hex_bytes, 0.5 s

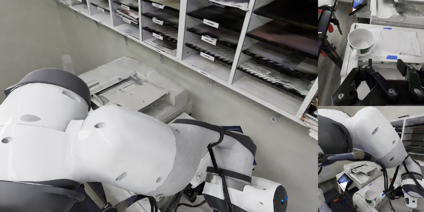R 97 697 421, -48 67 57, 71 -8 70, 61. Camera 864, 0 65 76, 100 0 0

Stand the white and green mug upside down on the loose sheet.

6BB5C69C06D1C068B2280
